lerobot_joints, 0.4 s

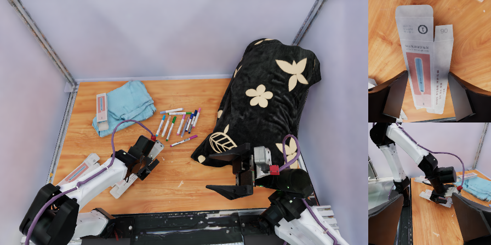R joints 33 34 27 27 -46 15, 127 -67 336, 14 96 24, 99 -14 -1, 81. L joints -32 81 41 -30 -13 15, 237 210 41, 38 2 -92, -64 -71 -28, 72. Camera -34 21 902, 49 -2 -87, -2 -100 1
{"right_j1.pos": 33.2, "right_j2.pos": 33.9, "right_j3.pos": 26.9, "right_j4.pos": 27.3, "right_j5.pos": -46.4, "right_j6.pos": 14.9, "right_grip.pos": 92, "left_j1.pos": -32.3, "left_j2.pos": 81.0, "left_j3.pos": 41.0, "left_j4.pos": -30.1, "left_j5.pos": -13.2, "left_j6.pos": 14.7, "left_grip.pos": 82}

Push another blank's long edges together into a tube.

{"right_j1.pos": 33.2, "right_j2.pos": 33.9, "right_j3.pos": 26.9, "right_j4.pos": 27.3, "right_j5.pos": -46.4, "right_j6.pos": 14.9, "right_grip.pos": 93, "left_j1.pos": -35.0, "left_j2.pos": 83.1, "left_j3.pos": 38.0, "left_j4.pos": -23.9, "left_j5.pos": -19.8, "left_j6.pos": 12.3, "left_grip.pos": 60}
